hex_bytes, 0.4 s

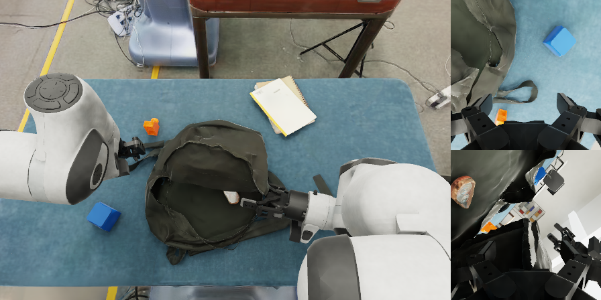R 51 720 181, -96 8 26, -23 -72 -65, 85. L -269 621 239, -13 99 8, -96 -10 -27, 85. Camera 861, -1 92 39, 100 1 0

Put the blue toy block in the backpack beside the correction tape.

7FC7FE80080080080000093096A97F8D8727A1B000
